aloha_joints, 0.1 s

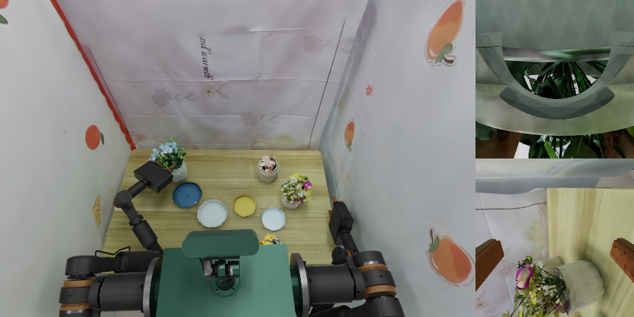R joints 84 -124 94 142 -7 -66 -120, 349 -428 118, 92 0 -39, -39 2 -92, 72. L joints -106 -123 72 -121 -27 83 -125, 574 265 150, 77 -59 -23, 60 80 -1, 34. Camera -141 -43 1209, 57 0 -83, -3 -100 -2
[-1.851, -2.150, 1.260, -2.120, -0.471, 1.442, -2.175, 0.47, 1.464, -2.169, 1.632, 2.476, -0.118, -1.148, -2.098, 1.00]

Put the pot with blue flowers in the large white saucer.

[-1.829, -2.149, 1.321, -2.108, -0.589, 1.621, -2.155, 0.39, 1.458, -2.168, 1.637, 2.476, -0.111, -1.141, -2.102, 1.00]
